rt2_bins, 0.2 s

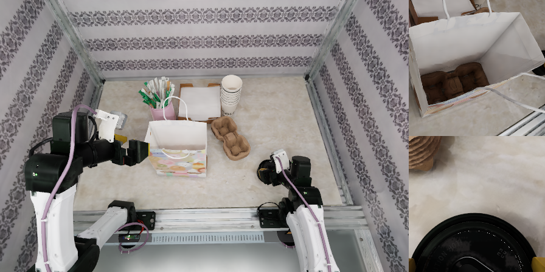R 187 -264 69, 68 27 -69, 36 -93 -1, 69. L 149 203 372, 54 -54 -64, -43 -84 34, 93. Camera -161 0 948, 50 1 -87, -1 -100 -1

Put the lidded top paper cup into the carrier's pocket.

0 128 127 143 128 130 126 79 128 128 128 128 128 128 0
